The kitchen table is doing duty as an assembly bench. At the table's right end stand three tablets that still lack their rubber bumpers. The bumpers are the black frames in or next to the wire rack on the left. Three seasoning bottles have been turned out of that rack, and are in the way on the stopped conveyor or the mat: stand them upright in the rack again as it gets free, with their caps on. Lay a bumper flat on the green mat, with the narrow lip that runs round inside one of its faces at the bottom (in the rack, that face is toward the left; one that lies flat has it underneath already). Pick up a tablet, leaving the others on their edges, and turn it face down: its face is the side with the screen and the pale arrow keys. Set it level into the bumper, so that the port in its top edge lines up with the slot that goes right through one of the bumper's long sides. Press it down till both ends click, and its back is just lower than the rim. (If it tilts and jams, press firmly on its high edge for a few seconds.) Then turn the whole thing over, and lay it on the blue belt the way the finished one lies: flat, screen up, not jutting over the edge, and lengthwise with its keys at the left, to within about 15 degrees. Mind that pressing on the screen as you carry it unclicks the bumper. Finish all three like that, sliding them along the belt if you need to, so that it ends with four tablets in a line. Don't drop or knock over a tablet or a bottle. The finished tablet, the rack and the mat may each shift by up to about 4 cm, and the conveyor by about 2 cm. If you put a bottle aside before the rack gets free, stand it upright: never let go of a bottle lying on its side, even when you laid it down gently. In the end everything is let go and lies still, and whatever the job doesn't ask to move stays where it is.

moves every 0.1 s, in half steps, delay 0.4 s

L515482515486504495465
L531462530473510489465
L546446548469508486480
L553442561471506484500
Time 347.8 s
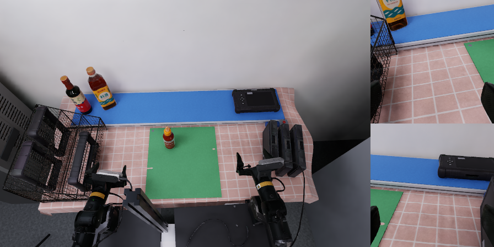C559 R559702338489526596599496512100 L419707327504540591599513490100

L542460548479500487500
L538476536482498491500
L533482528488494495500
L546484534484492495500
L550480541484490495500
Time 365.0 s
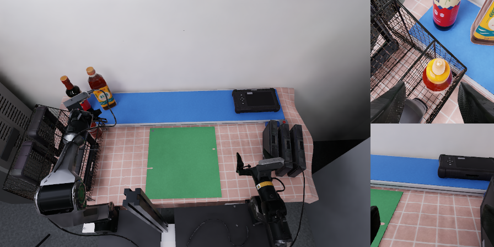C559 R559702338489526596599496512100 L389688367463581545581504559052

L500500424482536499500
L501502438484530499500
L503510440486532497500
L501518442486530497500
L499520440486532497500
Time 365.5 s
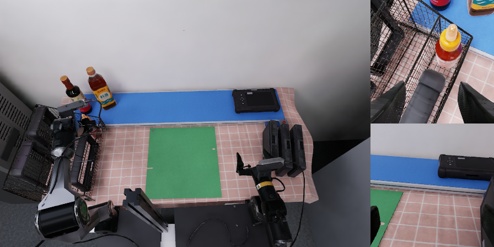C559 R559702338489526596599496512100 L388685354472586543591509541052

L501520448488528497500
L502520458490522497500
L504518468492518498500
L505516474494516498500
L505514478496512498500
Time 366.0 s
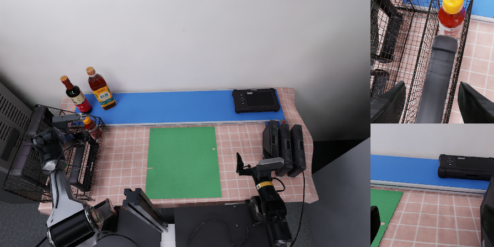C559 R559702338489526596599496512100 L386685342481590540597512520052

L505514478496512496500
L505514480496510496500
L505514480496510496500
L507512484496510496500
L507510490498506496500
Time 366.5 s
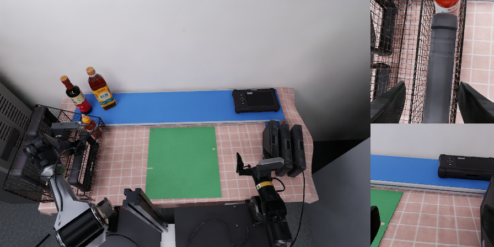C559 R559702338489526596599496512100 L386687336485591538599512509052

L508508494
L508508496
L508506496
L506506498
L506506498
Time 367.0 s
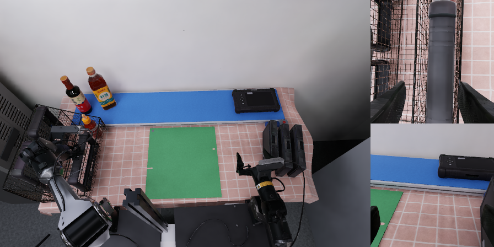C559 R559702338489526596599496512100 L386688333487592537599512503052

L504504500
hold
hold
hold
L500516506496502498500
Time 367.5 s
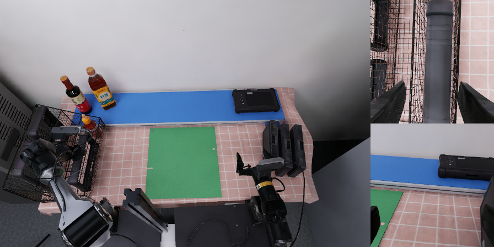C559 R559702338489526596599496512100 L386689333489592537599511503052

L497530512494502494500
L497526510494500494500
L495528510
L495532510498500498500
L495530510
L495522510
L493518510
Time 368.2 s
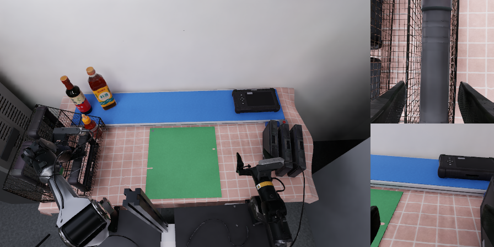C559 R559702338489526596599496512100 L387692333492594534600508503052

L494518508
L496520508
L496522506
L496522506
L496516508
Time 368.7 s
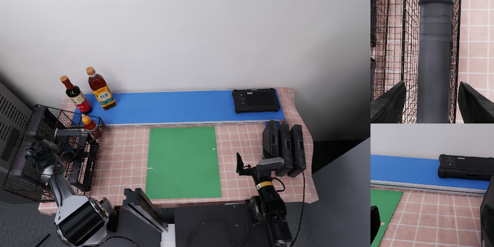C559 R559702338489526596599496512100 L387697333493594534600507503052

L496510508
L496506508
L496504506
L496504506
L496504506500500500460
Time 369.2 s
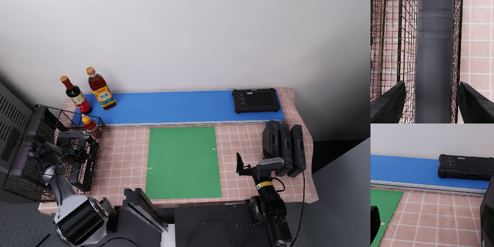C559 R559702338489526596599496512100 L387700333493594534600507503052

L498504504500500500460
L498502502500500500463
L498502504500500500463
L500502502500500500462
hold
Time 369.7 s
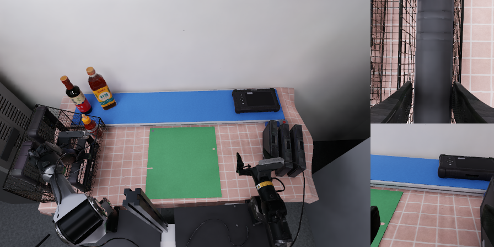C559 R559702338489526596599496512100 L386701334493594534600507503038

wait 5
R486498507494494506460 L502470502502502504490
R469496512487488509460 L504440504506502506490
R459490518485484515460 L506416502508502508490
R467482516491488514474 L506426496506500508490
R461482520491488516487 L516424493509500513490
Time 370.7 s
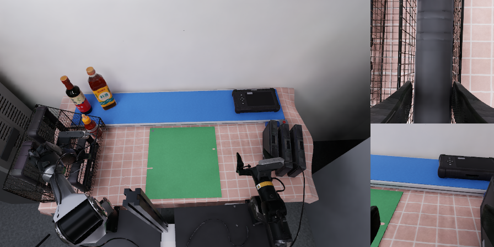C559 R559702338489527596599496513093 L386700334493594534600507502038

R453484522489486515500 L524418491515500517490
R445482525487484517500 L529406489519500519490
R457482520491488514500 L521424489517500517490
R453484522489488515500 L532430492517502511490
R443488525487488517500 L544430494522504507490
